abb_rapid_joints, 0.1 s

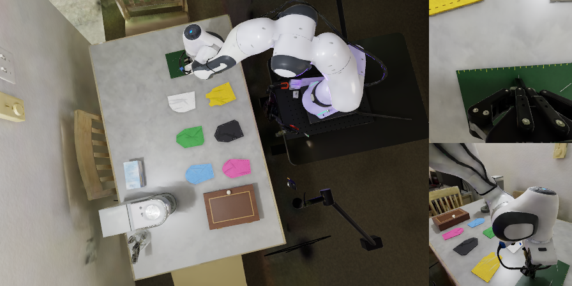R joints -22 39 -10 -110 11 148 56, 531 -322 17, 0 1 -100, 99 -10 0, 1. Camera 574 223 1414, -2 -10 -99, -97 23 0
MoveAbsJ [-21.7,38.9,-9.6,-109.7,11.5,147.6,55.5], vmax, fine, tool0;
g_MoveTo 0.7;

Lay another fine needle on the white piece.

MoveAbsJ [-18.3,34.1,-10.7,-109.9,9.8,142.7,59.4], vmax, fine, tool0;
g_MoveTo 0.1;
